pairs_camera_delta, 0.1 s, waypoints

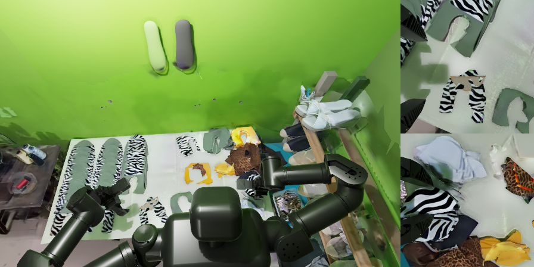R 295 306 1166, 2 40 91, 6 -91 40, 51. L -381 351 1108, 23 40 89, 52 72 -46, 94. Camera 1233, -1 -54 -84

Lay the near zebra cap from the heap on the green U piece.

R: position x=-10 y=-4 z=+3 rotation rx=+0.6 ry=-0.6 rz=+0.0 grip=-15 | L: position x=+0 y=-1 z=+0 rotation rx=+0.1 ry=+0.4 rz=+0.1
